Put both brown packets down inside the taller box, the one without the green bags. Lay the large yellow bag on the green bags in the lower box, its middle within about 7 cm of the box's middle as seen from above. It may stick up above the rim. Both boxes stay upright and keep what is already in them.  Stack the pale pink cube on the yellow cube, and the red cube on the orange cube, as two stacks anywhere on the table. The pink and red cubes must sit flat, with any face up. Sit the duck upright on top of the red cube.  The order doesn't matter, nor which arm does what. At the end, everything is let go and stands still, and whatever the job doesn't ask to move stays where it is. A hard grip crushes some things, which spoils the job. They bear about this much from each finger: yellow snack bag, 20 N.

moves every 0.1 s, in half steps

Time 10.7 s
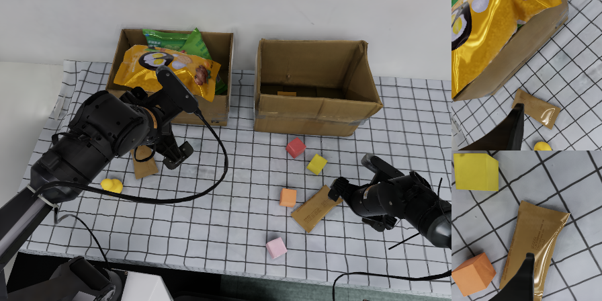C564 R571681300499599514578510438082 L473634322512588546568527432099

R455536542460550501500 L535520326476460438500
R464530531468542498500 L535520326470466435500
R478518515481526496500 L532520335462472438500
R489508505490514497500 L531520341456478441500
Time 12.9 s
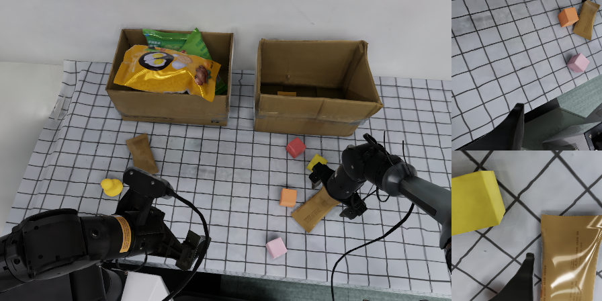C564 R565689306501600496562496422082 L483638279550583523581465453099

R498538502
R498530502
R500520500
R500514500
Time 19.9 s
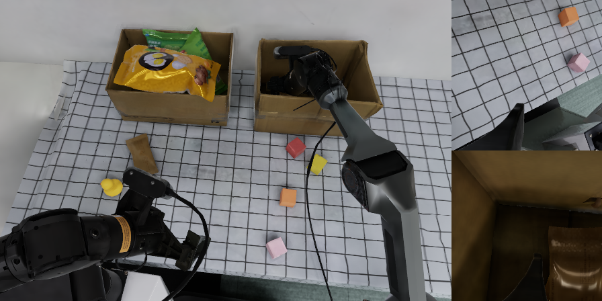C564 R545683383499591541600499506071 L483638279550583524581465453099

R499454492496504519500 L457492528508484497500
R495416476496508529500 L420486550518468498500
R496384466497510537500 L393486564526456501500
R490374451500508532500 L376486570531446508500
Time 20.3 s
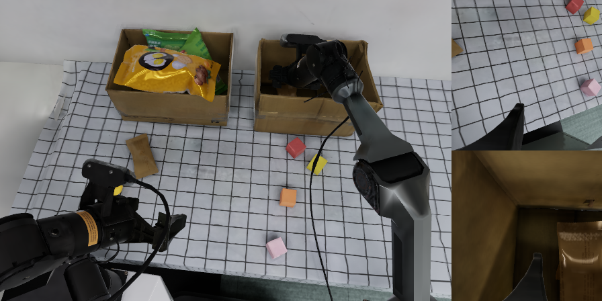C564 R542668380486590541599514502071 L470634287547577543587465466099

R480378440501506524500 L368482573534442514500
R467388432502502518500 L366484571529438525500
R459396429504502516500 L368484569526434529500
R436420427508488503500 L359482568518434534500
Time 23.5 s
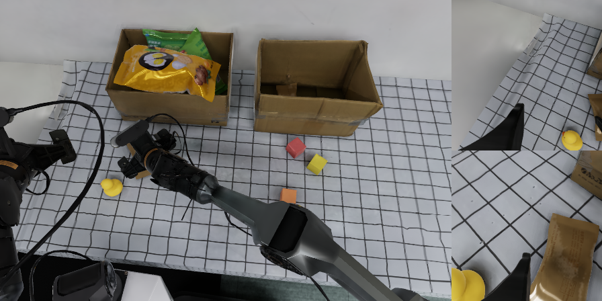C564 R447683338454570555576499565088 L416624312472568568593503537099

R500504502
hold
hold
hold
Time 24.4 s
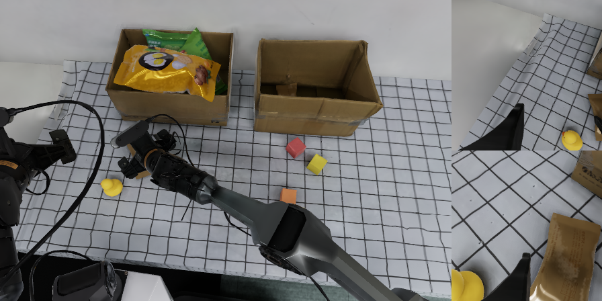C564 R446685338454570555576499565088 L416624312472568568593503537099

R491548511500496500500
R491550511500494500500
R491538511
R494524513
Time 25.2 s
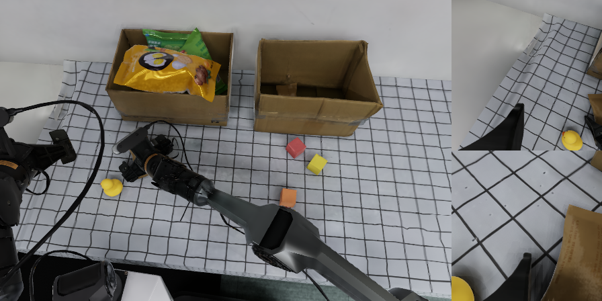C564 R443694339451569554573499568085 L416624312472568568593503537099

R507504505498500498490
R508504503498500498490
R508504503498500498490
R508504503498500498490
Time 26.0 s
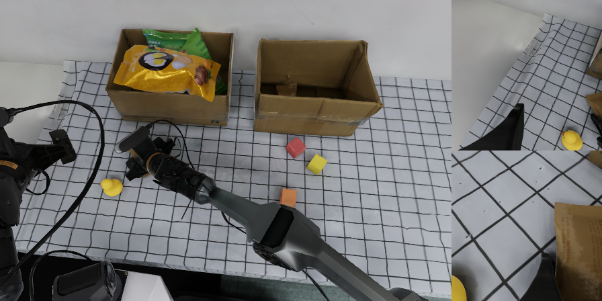C564 R444694340452570553573499568056 L416624312472568568593503537099

R498498500500500500490
R500502498500500500490
R500504498500500498490
R500504498500500500490
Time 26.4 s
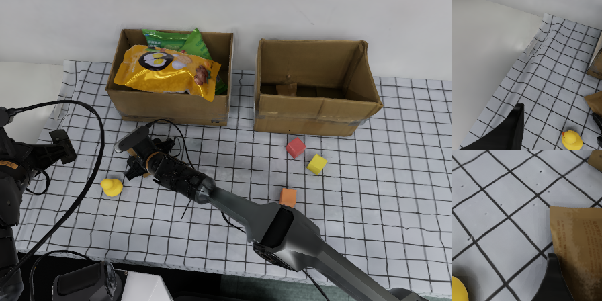C564 R444694340452570553573499568048 L416624312472568568593503537099

R502502500500500500490
R500502500500500500495
R500502500500500500495
R500502500500500500495
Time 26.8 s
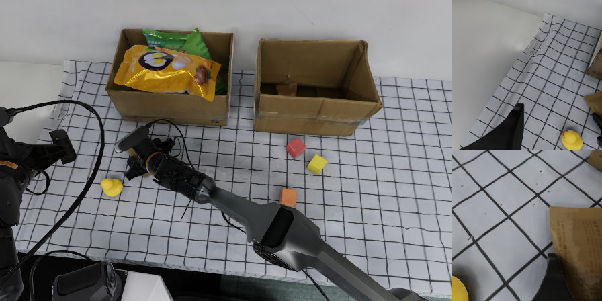C564 R444694340452570553573499568048 L416624312472568568593503537099

R500502500500500500505
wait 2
R502474500503496496500
R502448500505494493500
R528426500511484476500
R551408502515476462500
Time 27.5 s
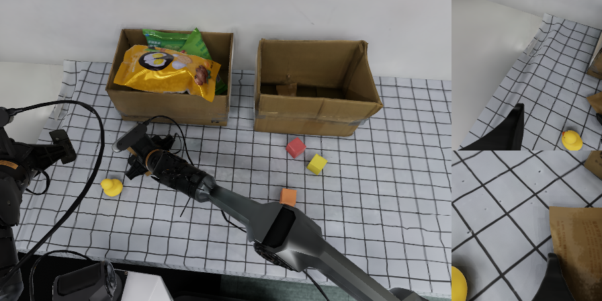C564 R445691340454572553571494570048 L416624312472568568593503537099

R591400499514470448500
R627404502508470438500
R653414497502472435500
R662420494498472438500
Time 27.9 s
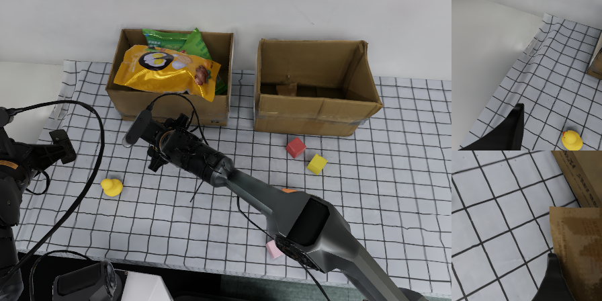C564 R466673340471582550548468581048 L416624312472568568593503537099

R665428483491476445500
R664432475488480449500
R658432476487500463500
R651428481489518475500
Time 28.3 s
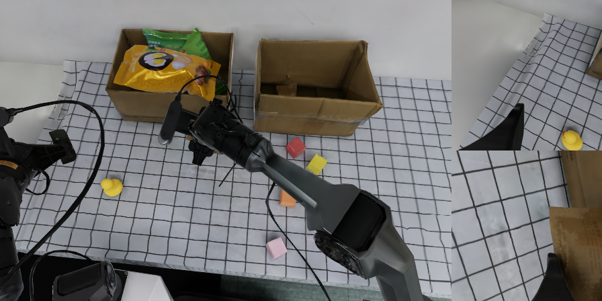C564 R489663338488589544532462587048 L416624312472568568593503537099

R630422510503540494500
R613416536515554506500
R595410563523562521500
R580406575526562529500
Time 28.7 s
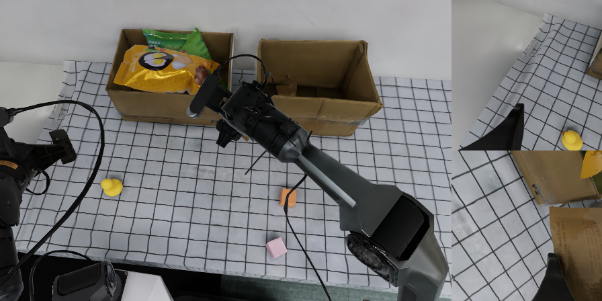C564 R509649344500586551556458571048 L416624312472568568593503537099

R570422576517560542500
R562432573511556553500
R562450573503554560500
R560458573500552564500
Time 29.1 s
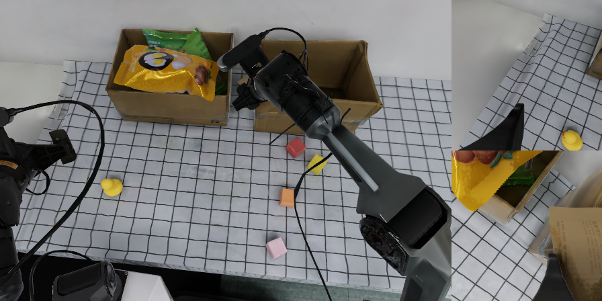C564 R520641356496583555585473546048 L416624312472568568593503537099

R559470571498548561500
R561480569495544557500
R560506573492538549500
R560528579487534544500
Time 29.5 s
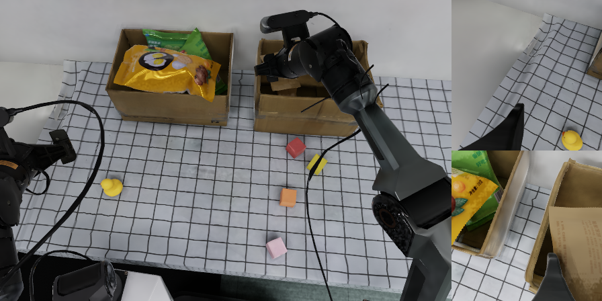C564 R532640368487583554597501522048 L416624312472568568593503537099

R554554576481528541500
R547570571477524539500
R535590542471518530500
R529602519470514522500
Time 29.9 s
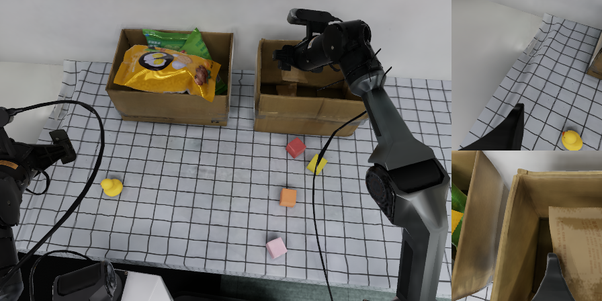C564 R541653379479586546598521506048 L416624312472568568593503537099

R523610505476500501500
R520614501484488484500
R519612504494480470500
R517608510501474464500
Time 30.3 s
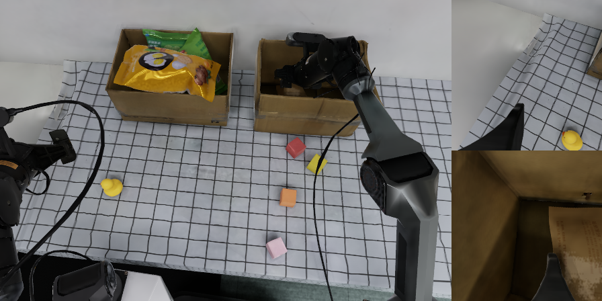C564 R545672379484592536599514508048 L416624312472568568593503537099

R514588514506478467500
R506572513507480473500
R499540508506488485525
R497516504505492493525
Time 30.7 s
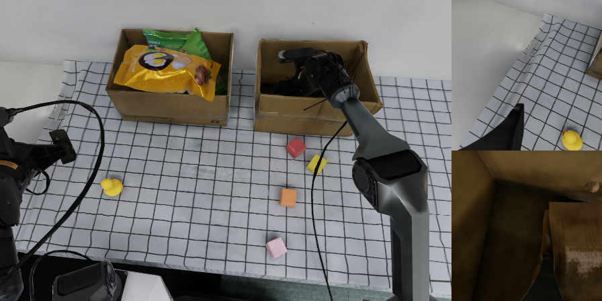C564 R547683380493593537599501517057 L416624312472568568593503537099

R494502503504496498514
R494496503
R494494503
R492494503
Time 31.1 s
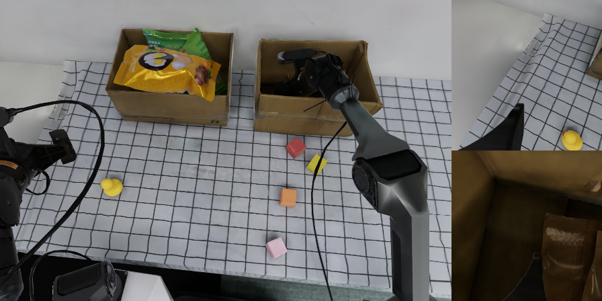C564 R548684380494593537598500518071 L416624312472568568593503537099

R494494503
R494496503
R498496502
R498496502
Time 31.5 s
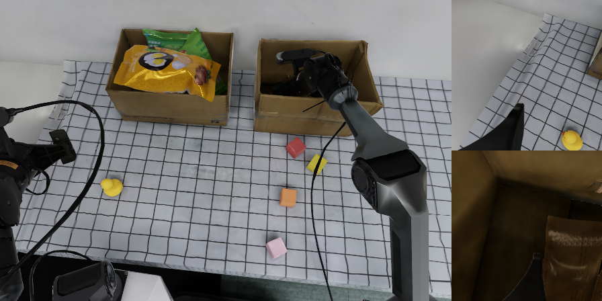C564 R547684380494592538598499519071 L416624312472568568593503537099

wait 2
R500472498499504510500
R501446494497508521500
R501406478494512535500
R503376463492514545500
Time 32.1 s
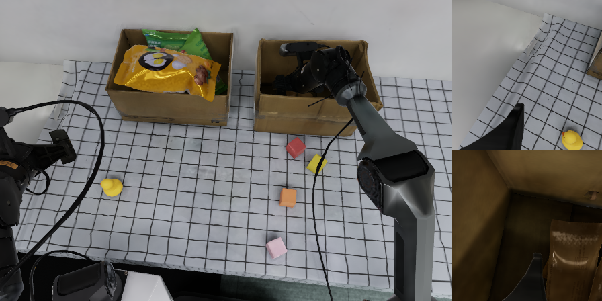C564 R545674379484591538598510515071 L416624312472568568593503537099

R503366443495508541500
R499372428498500534500
R495386412505488522500
R494392406509478511500
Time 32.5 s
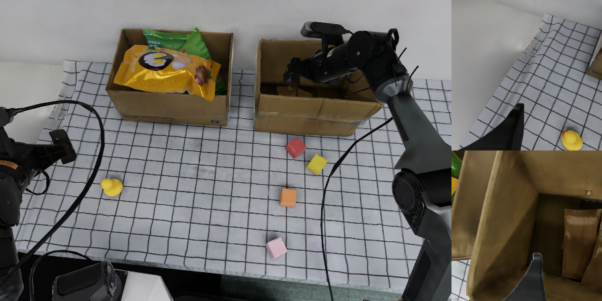C564 R545653371470586540595526515071 L416624312472568568593503537099

R495422414515466492500
R499448424517458476500
R498480436518454464500
R497498446517452456500
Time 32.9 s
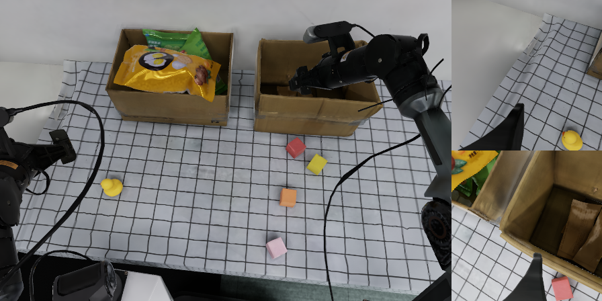C564 R545640357469585543591512541071 L416624312472568568593503537099

R500510450516448450495
R502512453516446448495
R502516453516444448495
R502516453515442446500
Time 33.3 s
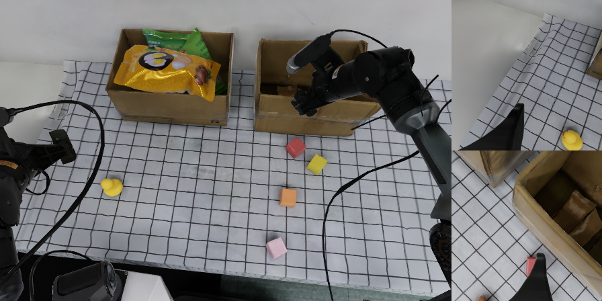C564 R545642349480588543573483567065 L416624312472568568593503537099

R502522451511440446500
R502526451509440446500
R502534451506440449500
R502538453504438449500
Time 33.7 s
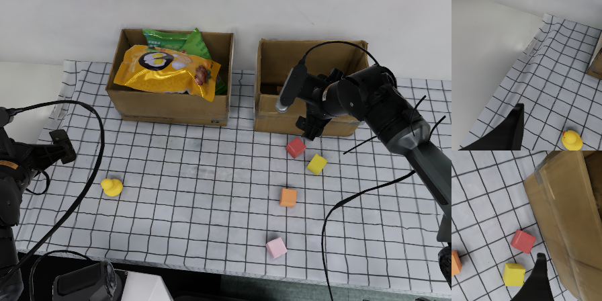C564 R545644342490589544542464583065 L416624312472568568593503537099

R503548459500438450500
R504554467496436450500
R505562477492436451500
R506568485490436451500
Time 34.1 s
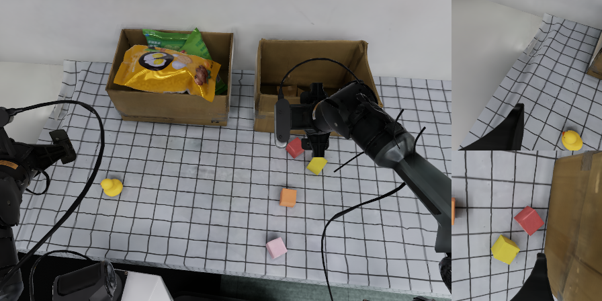C564 R546651337500591541493459591065 L416624312472568568593503537099

R505578491488436451500
R505586495486436451500
R506586497484436452500
R508586497482434452500
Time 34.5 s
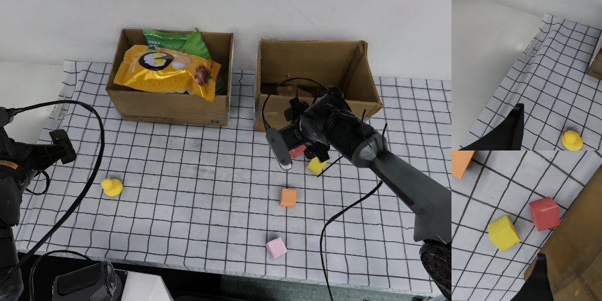C564 R546663337509592537451471583065 L416624312472568568593503537099

R508586497478434454500
R508588499476434455500
R510580497479442460500
R508570497482450468500
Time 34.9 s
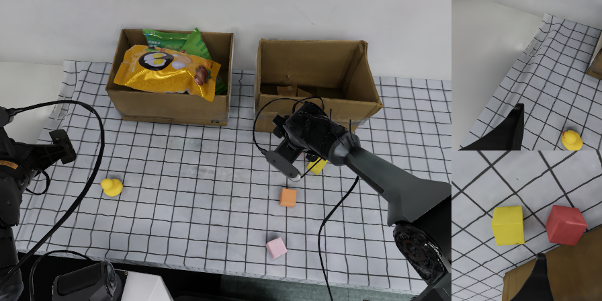C564 R547674338517593533421493561065 L416624312472568568593503537099

R508546497487470479500
R507530493491486489500
R507518491493496495500
R505514491496500497500
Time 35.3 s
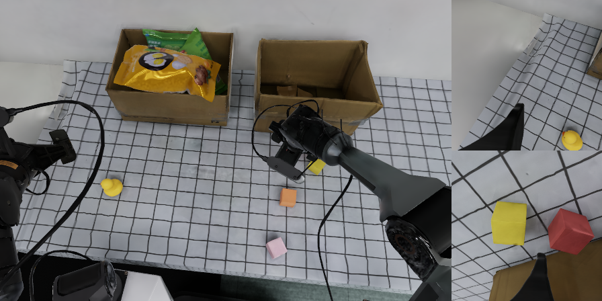C564 R547677339519593532415499553065 L416624312472568568593503537099

R505514491496500497500
R505514491496500497500
R505514491
R505510493
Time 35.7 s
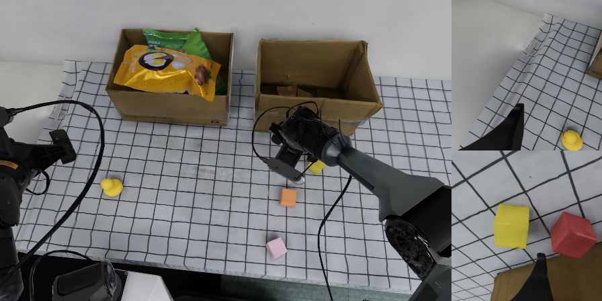C564 R547678338520593531415501553065 L416624312472568568593503537099

R503506496
hold
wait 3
R495504507500506500500
R490510513500510500500
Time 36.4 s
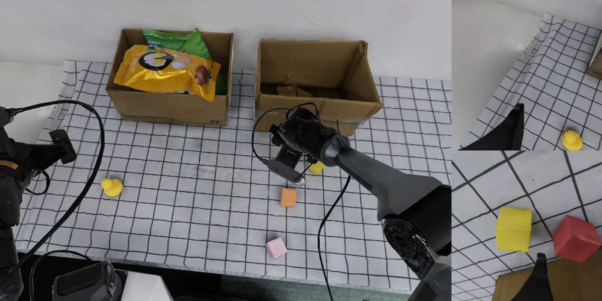C564 R547680338521593530415501553065 L416624312472568568593503537099

R495528521500510500500
R503540524500506500500
R511546523
R511544527
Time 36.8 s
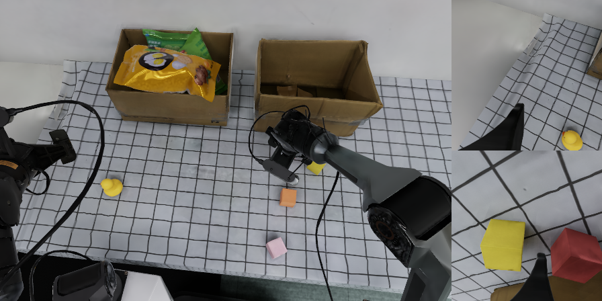C564 R547687340522593528416503555065 L416624312472568568593503537099

R511534525
R512526519
R510516513
R507510509
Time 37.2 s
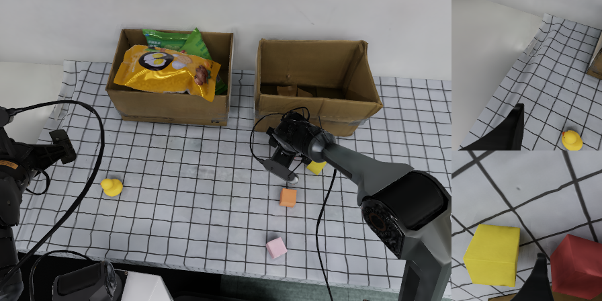C564 R548691342522593529416503555065 L416624312472568568593503537099

R507504507502504502495
R507502505502504502495
R507500505502504502492
R507500505500504502492
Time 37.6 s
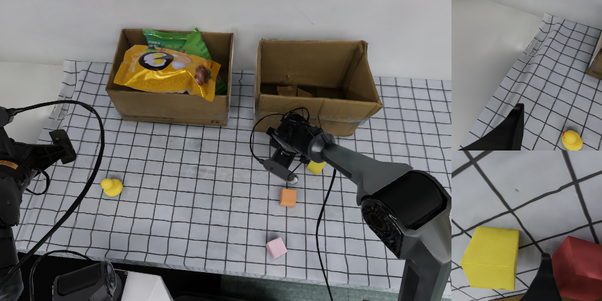C564 R548692342522593529417502555058 L416624312472568568593503537099

R507500505500502502492
R504498503500502500492
R500498504500502500492
R498500502500500500492
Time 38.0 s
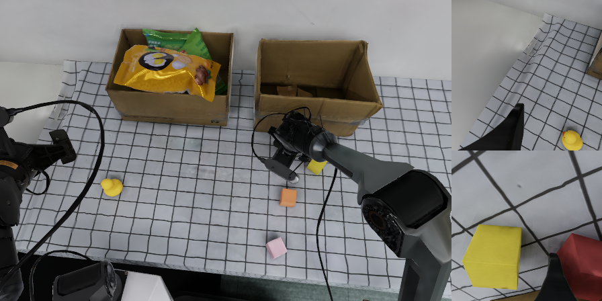C564 R549692343522593529417502556044 L416624312472568568593503537099

R498498502500500502492
R498496502502500502492
R498496502500500500492
R498498500500500500492
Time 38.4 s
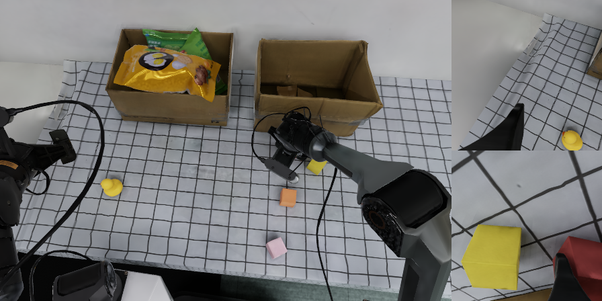C564 R549692343522593529417502556035 L416624312472568568593503537099

R498498500500500500492
R498500500500500502495
R500500500500500500495
R500500498500500500506
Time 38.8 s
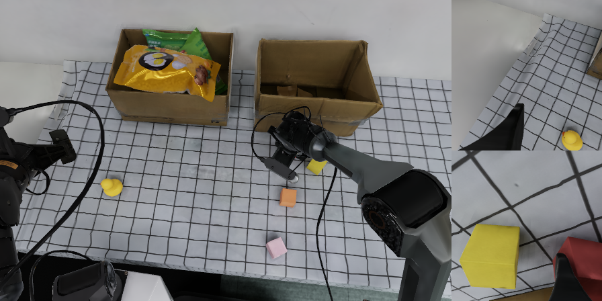C564 R549692343522593529417502556034 L416624312472568568593503537099

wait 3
R500474500
R500450498
R499432494503498496500
R498424486507496489500
R492440453507514491500
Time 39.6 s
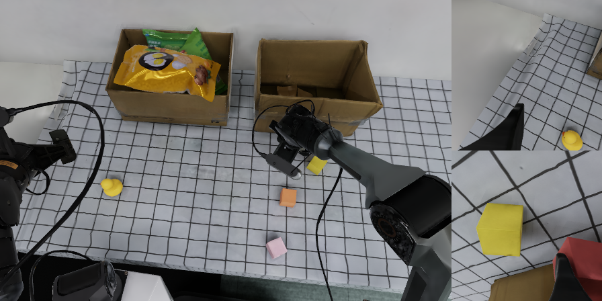C564 R548683342523592531418502557034 L416624312472568568593503537099

R482454422508530497500
R477468394509552507500
R477476378508562513500
R476478376508566515500
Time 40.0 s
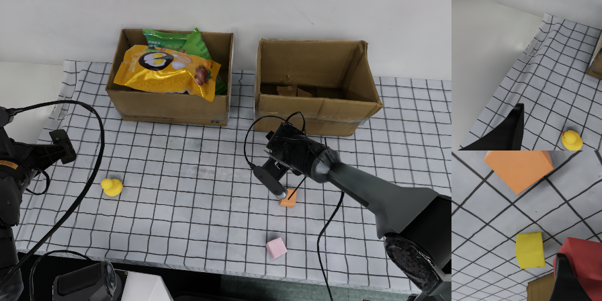C564 R544677328527591530431497573034 L416624312472568568593503537099

R477478378506566517500
R481482400506554513500
R486486421503542510500
R496492452500524504500
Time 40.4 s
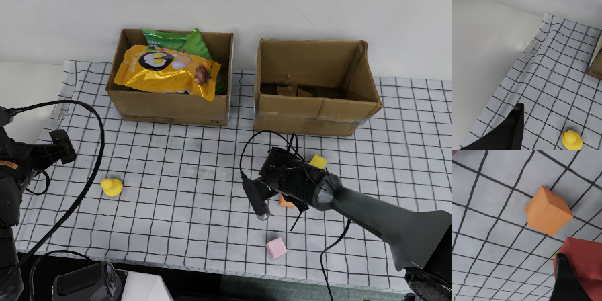C564 R540674312528593526458488590034 L416624312472568568593503537099

R501496474500512500500
R504498487
R505500491
R505500491
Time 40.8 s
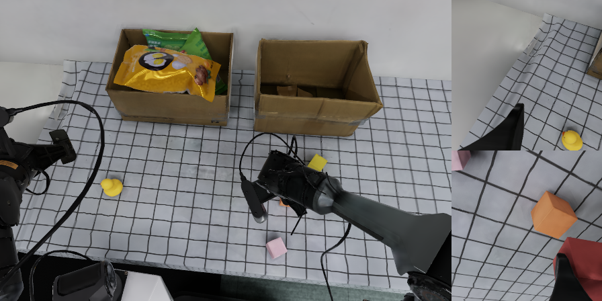C564 R540674310528593525462487592034 L416624312472568568593503537099

R505498491
R505498493
R504498498
hold
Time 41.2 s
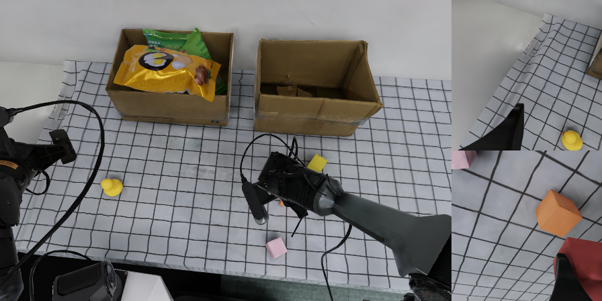C564 R540673309529593524462488592033 L416624312472568568593503537099

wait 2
R500508498494500497500
R500514496487500494500
R500524496485500492500
R498534496485498492500
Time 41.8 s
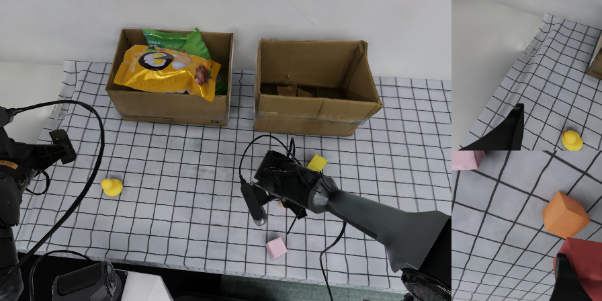C564 R540675308532593520462493592033 L416624312472568568593503537099

R498536500487498494500
R498536502489500493500
R499530504491502495500
R499526504
